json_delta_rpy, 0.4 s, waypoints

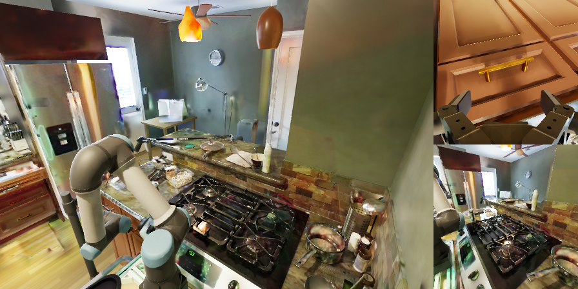R 136 493 157, 59 26 -76, 0 95 33, 85. Camera -321 -493 1070, 75 53 -39, 57 -82 0

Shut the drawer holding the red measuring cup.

{"done": true}
